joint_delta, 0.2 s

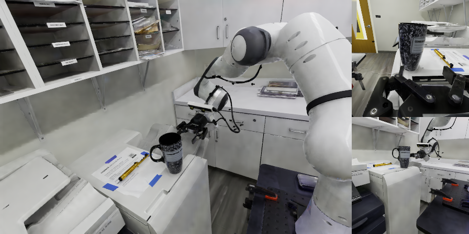R joints -45 45 2 -97 55 79 27, 503 -154 72, 14 98 -16, 99 -13 4, 87. Camera 174 403 518, 48 -75 -45, -87 -48 -12

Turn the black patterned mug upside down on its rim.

R494518500483505493494501
